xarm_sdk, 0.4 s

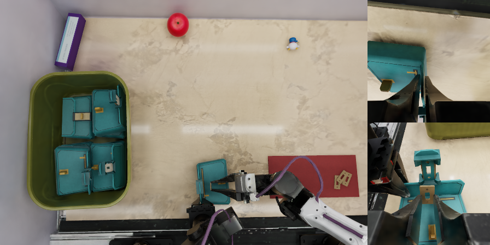R 205 78 105, -5 98 -18, 100 4 -8, 20. L 151 116 64, 7 -8 -99, -7 99 -9, 3. Camera 307 199 870, 12 -4 -99, -1 -100 4
right.set_servo_cartesian([205.2, 78.4, 105.1, -156.5, -78.9, 68.9])
right.set_gripper_position(194)
left.set_servo_cartesian([151.1, 116.3, 64.0, -174.8, 3.7, -175.5])
left.set_gripper_position(28)

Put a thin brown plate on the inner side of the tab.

right.set_servo_cartesian([208.9, 86.4, 123.8, -169.2, -82.9, 82.5])
right.set_gripper_position(0)
left.set_servo_cartesian([150.8, 116.2, 64.0, -174.8, 3.7, -175.6])
left.set_gripper_position(0)
